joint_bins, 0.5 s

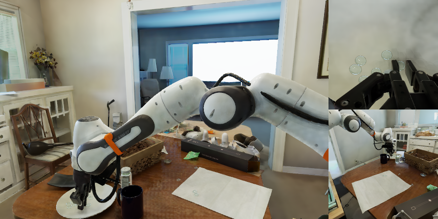R joints -3 61 13 -63 -15 134 -8, 810 74 29, 17 2 -98, -32 95 -4, 14. Camera 217 545 533, 45 -87 -20, -89 -46 -1

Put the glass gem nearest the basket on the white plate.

128 130 128 128 128 130 128 10
